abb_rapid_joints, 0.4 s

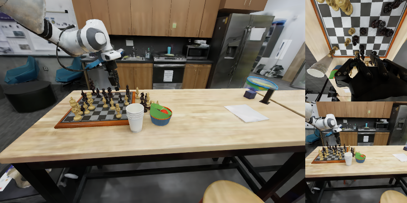R joints -8 23 -2 -94 -12 122 72, 669 -162 122, 3 -20 -98, 97 23 -2, 44. Camera 36 -457 413, 86 11 -50, 14 -99 3
MoveAbsJ [-8.5,22.5,-2.0,-94.2,-12.4,122.0,72.0], vmax, fine, tool0;
g_MoveTo 44.2;

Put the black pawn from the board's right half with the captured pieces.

MoveAbsJ [-9.9,24.2,-1.5,-98.9,-12.7,129.7,69.3], vmax, fine, tool0;
g_MoveTo 43.7;
